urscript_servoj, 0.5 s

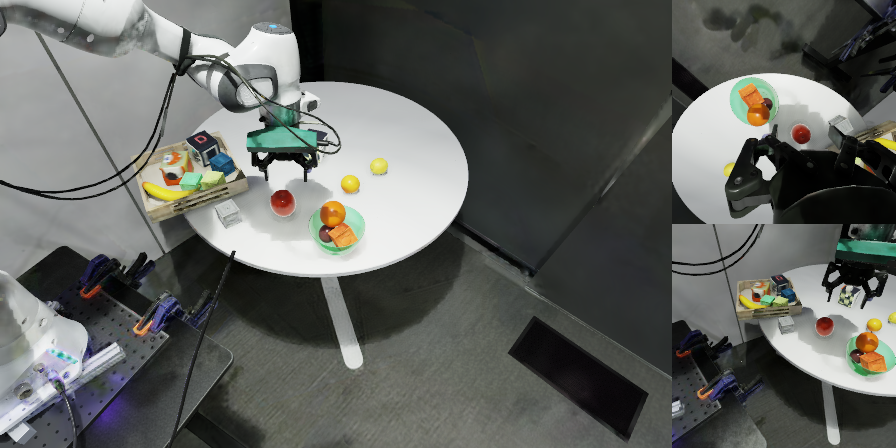R joints -13 19 -8 -113 1 129 -52, 556 -215 227, -6 -1 -100, -50 86 2, 88. Camera 23 -665 853, 57 33 -75, 50 -86 0
servoj([-0.2250, 0.3377, -0.1456, -1.9672, 0.0261, 2.2548, -0.9009])
rq_move(0)

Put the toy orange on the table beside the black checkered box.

servoj([-0.3595, 0.6641, -0.0980, -1.6275, 0.0819, 2.2942, -1.2097])
